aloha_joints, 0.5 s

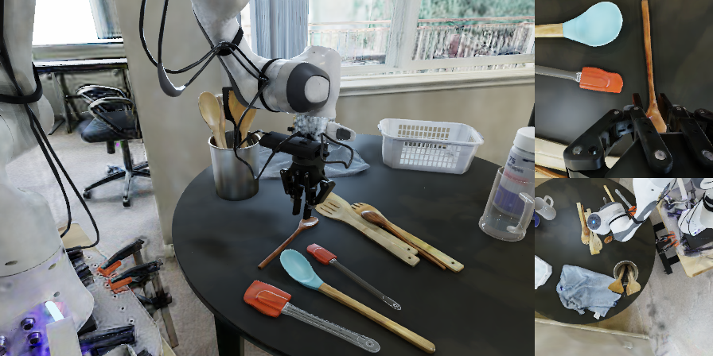R joints -43 24 31 -123 -25 129 1, 495 -135 72, -22 -8 -97, -11 99 -6, 26. Camera 10 -572 495, 59 67 -46, 74 -67 -2
[-0.758, 0.419, 0.546, -2.141, -0.428, 2.257, 0.009, 0.30]

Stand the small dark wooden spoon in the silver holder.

[-0.733, 0.487, 0.564, -2.041, -0.417, 2.152, -0.082, 0.30]
